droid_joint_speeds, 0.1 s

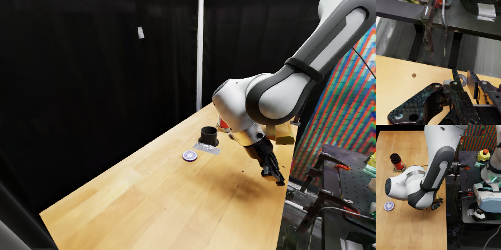R joints 23 28 6 -119 7 109 9, 335 228 70, -60 -16 -78, -25 97 -1, 17. Camera 347 663 460, 55 -67 -50, -77 -64 0

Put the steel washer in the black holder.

[-0.17, -0.09, -0.18, 0.24, -0.09, 0.23, -0.05, 1.00]
